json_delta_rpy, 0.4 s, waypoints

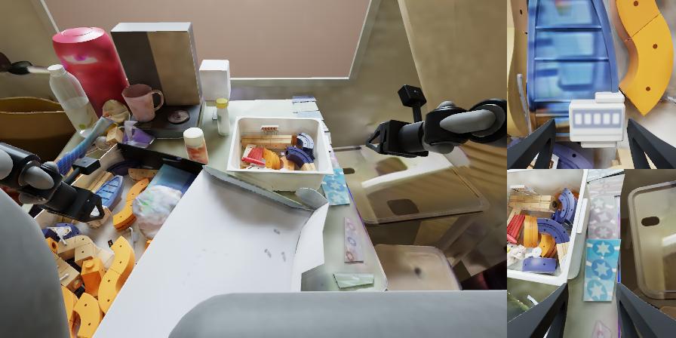R 522 -241 224, 66 24 -71, 10 -97 -24, 40. L 434 471 74, 26 -8 -96, -29 -96 0, 59. Base. Camera 63 62 608, 70 -1 -71, -1 -100 1

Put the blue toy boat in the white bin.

{"right": {"position": {"x": 0.2, "y": 0.1, "z": 0.1}, "rotation": {"roll": 0.1, "pitch": 0.6, "yaw": 0.0}, "grip": 0.46}, "left": {"position": {"x": 6.5, "y": -3.7, "z": 0.4}, "rotation": {"roll": -0.4, "pitch": -0.9, "yaw": 0.0}, "grip": 0.58}}
